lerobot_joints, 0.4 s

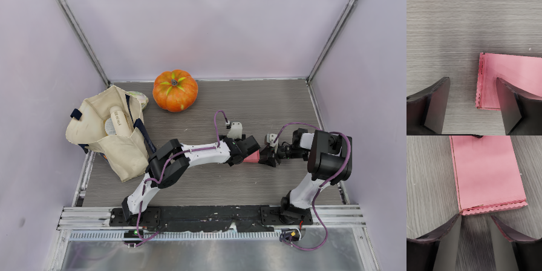R joints -15 100 41 -37 -61 -96, 258 -240 19, 19 86 -48, 98 -21 0, 40. L joints -64 127 95 -35 -42 -57, 289 -96 44, 72 2 -69, 3 -100 0, 65. Camera -168 12 962, 50 1 -87, -1 -100 -2
{"right_j1.pos": -15.3, "right_j2.pos": 100.1, "right_j3.pos": 41.4, "right_j4.pos": -37.1, "right_j5.pos": -61.3, "right_j6.pos": -96.4, "right_grip.pos": 45, "left_j1.pos": -64.3, "left_j2.pos": 127.0, "left_j3.pos": 95.1, "left_j4.pos": -35.2, "left_j5.pos": -41.6, "left_j6.pos": -57.4, "left_grip.pos": 74}

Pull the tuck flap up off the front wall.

{"right_j1.pos": -15.5, "right_j2.pos": 100.1, "right_j3.pos": 41.6, "right_j4.pos": -38.8, "right_j5.pos": -61.3, "right_j6.pos": -97.9, "right_grip.pos": 46, "left_j1.pos": -64.1, "left_j2.pos": 128.1, "left_j3.pos": 94.4, "left_j4.pos": -34.5, "left_j5.pos": -40.4, "left_j6.pos": -56.5, "left_grip.pos": 74}
